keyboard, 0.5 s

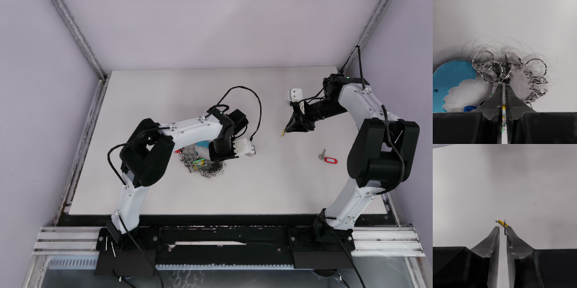R 232 711 465, -79 61 8, 9 0 100, 3. L -25 823 391, 8 100 -3, 9 -3 -99, 0. Camera 853, -3 87 49, 100 3 0

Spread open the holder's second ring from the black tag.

R> x3 L> d4 f1 w9
